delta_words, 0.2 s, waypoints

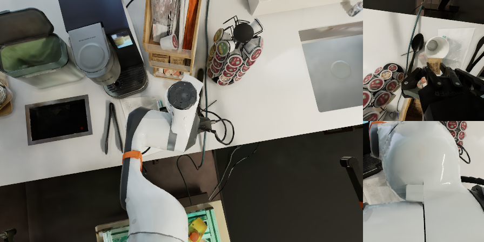R -7 855 162, -2 100 9, -97 0 -26, 40. Camera 1028, 0 99 14, 100 0 0

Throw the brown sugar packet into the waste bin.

R left 87 down 6 near 18 tipaway 3 cw 4 tipleft 1 close 39
